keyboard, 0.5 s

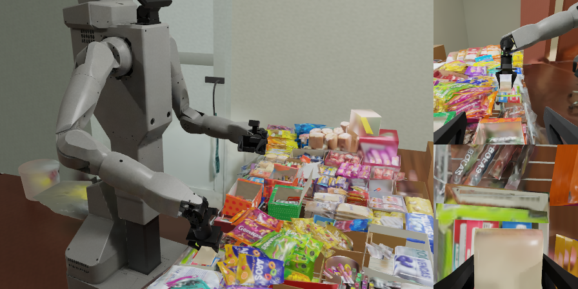R -27 845 1291, 18 91 37, 95 -5 -32, 58. L 126 644 1709, -35 -8 -93, -94 1 35, 73. Base. Camera 933, 0 34 94, 100 0 0

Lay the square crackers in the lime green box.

R> f25 s1 k2 x5 L> z2
